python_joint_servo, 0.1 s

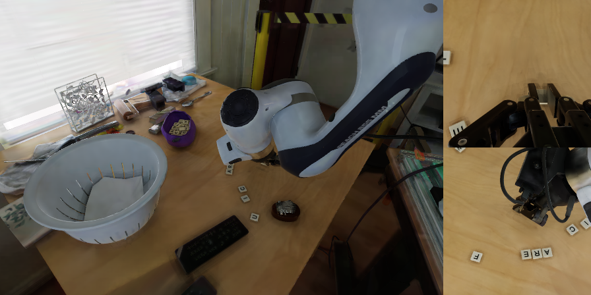R joints 41 38 -37 -127 -19 142 -49, 484 -86 29, -16 -56 -81, -96 28 0, 17. Camera 478 464 516, 19 -75 -64, -97 -26 2
arm.servo_j([0.715, 0.665, -0.651, -2.220, -0.332, 2.486, -0.860])
arm.gripper.move(0.017)

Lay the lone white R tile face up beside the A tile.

arm.servo_j([0.571, 0.474, -0.587, -2.384, -0.250, 2.667, -1.034])
arm.gripper.move(0.000)
